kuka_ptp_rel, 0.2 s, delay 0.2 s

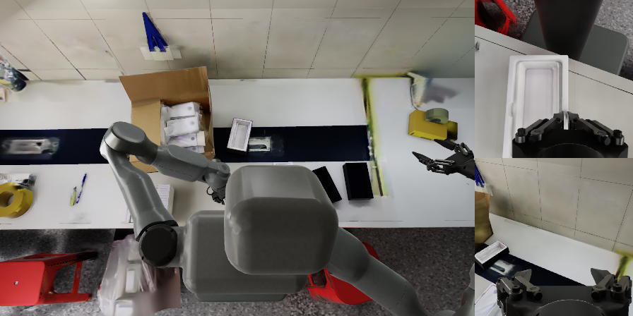R joints 24 -38 -36 91 56 -32 -79, 294 -575 511, 72 38 -58, 47 -88 1, 89. L joints 155 60 -78 -117 0 14 48, 196 73 48, -25 -9 -96, -35 94 0, 8. Camera -14 20 1291, 33 0 -94, -1 -100 0

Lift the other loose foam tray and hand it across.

L: PTP_REL {A1 -0.97, A2 -0.28, A3 -0.30, A4 -0.76, A5 -0.57, A6 -0.03, A7 0.55}
L: GRIP(0.0)
